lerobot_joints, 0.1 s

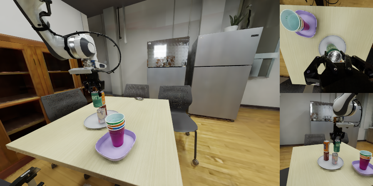R joints 1 19 11 -116 -8 134 14, 583 122 224, -1 -3 -100, -3 100 -3, 59. Camera 101 -292 388, 94 22 -27, 22 -97 -3
{"j1.pos": 1.2, "j2.pos": 19.3, "j3.pos": 11.4, "j4.pos": -115.9, "j5.pos": -7.8, "j6.pos": 133.9, "j7.pos": 13.9, "grip.pos": 68}

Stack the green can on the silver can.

{"j1.pos": 0.3, "j2.pos": 22.9, "j3.pos": 11.7, "j4.pos": -112.7, "j5.pos": -6.7, "j6.pos": 134.7, "j7.pos": 11.4, "grip.pos": 21}
